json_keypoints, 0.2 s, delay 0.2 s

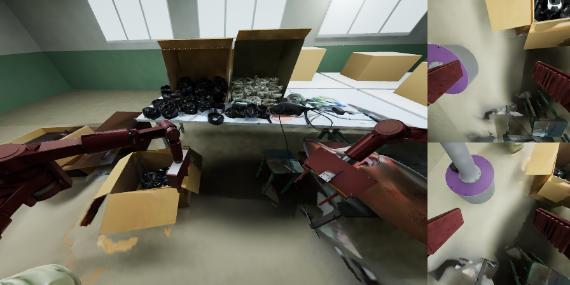R 546 -361 844, -24 50 -83, 89 46 2, 92. L 644 174 739, -9 4 -99, 99 -11 -10, 92. Base. Camera 320 0 1306, 74 2 -67, 1 -100 -2
{"right": {"points": [574.2, -421.1, 943.5, 496.1, -386.3, 842.4, 595.6, -335.1, 845.1]}, "left": {"points": [654.9, 169.2, 857.9, 698.9, 168.1, 733.1, 588.2, 180.4, 744.1]}, "base": [0.0, 0.0, 0.000]}

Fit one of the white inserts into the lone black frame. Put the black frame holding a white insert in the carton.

{"right": {"points": [574.3, -421.3, 943.4, 496.0, -386.5, 842.4, 595.5, -335.1, 845.2]}, "left": {"points": [697.6, 121.4, 951.0, 773.9, 146.6, 845.7, 677.4, 203.3, 849.0]}, "base": [0.0, 0.0, -0.001]}
